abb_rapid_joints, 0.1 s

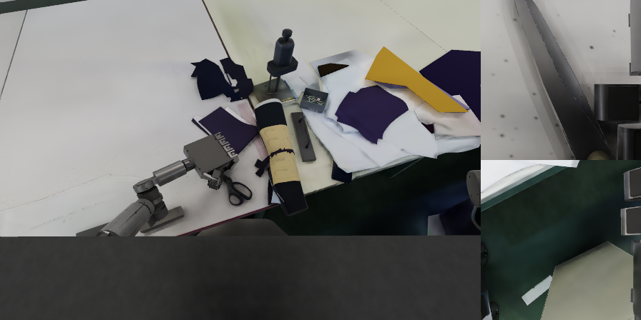R joints 158 -66 63 32 -26 -97 -101, 380 -798 264, 8 40 -91, 81 51 30, 64, tips -107 -38 151, -135 -104 151, -114 -126 153, -51 -80 41, -35 -101 41. L joints -95 -102 -92 44 -97 -45 -38, 383 92 10, -8 14 -99, 97 -22 -11, 17, tips -110 61 138, -115 92 124, -82 98 124, -47 84 40, -29 103 41. Torso joints 14. Base. Head 0 61. Camera 38 2 763, 48 1 -88, 0 -100 -1
T_ROB_R: MoveAbsJ [158.5,-66.0,63.3,31.8,-25.9,-97.3,-101.3], vmax, fine, tool0;
T_ROB_R: g_MoveTo 64.2;
T_ROB_R: Set_thumb [-106.6,-38.3,151.0];
T_ROB_R: Set_index [-135.0,-104.1,151.3];
T_ROB_R: Set_middle [-114.5,-125.8,152.9];
T_ROB_R: Set_ring [-51.5,-80.0,41.3];
T_ROB_R: Set_little [-34.8,-101.4,41.4];
T_ROB_L: MoveAbsJ [-94.9,-101.9,-92.1,43.7,-96.8,-45.4,-38.0], vmax, fine, tool0;
T_ROB_L: g_MoveTo 16.7;
T_ROB_L: Set_thumb [-110.0,61.1,137.6];
T_ROB_L: Set_index [-114.6,92.4,123.8];
T_ROB_L: Set_middle [-81.7,97.9,123.5];
T_ROB_L: Set_ring [-46.9,83.8,40.2];
T_ROB_L: Set_little [-28.6,103.5,40.6];
Set_torso [14.3];
Set_base [0.0,0.0,0.0];
Set_head [0.0,61.4];

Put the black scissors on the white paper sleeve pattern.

T_ROB_R: g_MoveTo 61.5;
T_ROB_R: Set_thumb [-106.5,-38.2,151.0];
T_ROB_R: Set_index [-135.2,-104.3,151.4];
T_ROB_R: Set_middle [-114.7,-126.0,152.9];
T_ROB_R: Set_ring [-51.7,-80.1,40.8];
T_ROB_R: Set_little [-35.1,-101.5,40.6];
T_ROB_L: MoveAbsJ [-94.9,-101.8,-92.1,43.5,-97.0,-45.6,-37.7], vmax, fine, tool0;
T_ROB_L: g_MoveTo 12.6;
T_ROB_L: Set_index [-114.6,92.4,124.2];
T_ROB_L: Set_middle [-81.7,97.9,123.7];
T_ROB_L: Set_little [-28.7,103.5,40.1];
Set_base [-0.2,0.2,0.0];
